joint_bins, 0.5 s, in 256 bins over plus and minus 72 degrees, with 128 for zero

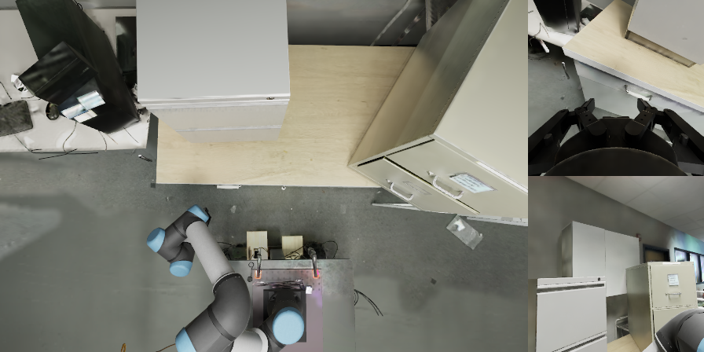R joints -139 -57 99 15 119 -168, 409 376 48, 68 -5 -73, 24 -93 29, 85. Camera 473 91 1502, 6 0 -100, -1 -100 0

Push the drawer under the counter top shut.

done
